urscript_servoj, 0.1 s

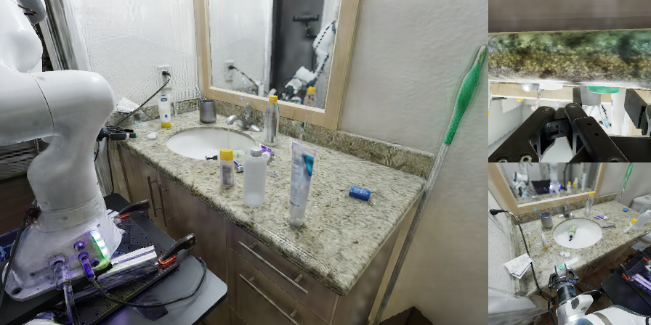R joints 93 44 -17 -111 -73 110 149, 356 487 18, 93 -25 -25, 26 96 0, 47. Camera -87 -574 398, 66 60 -44, 68 -74 1
servoj([1.6290, 0.7641, -0.3027, -1.9385, -1.2755, 1.9193, 2.6044])
rq_move(117)

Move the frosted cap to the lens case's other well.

servoj([1.6275, 0.7528, -0.3025, -1.9523, -1.2773, 1.9270, 2.6090])
rq_move(104)
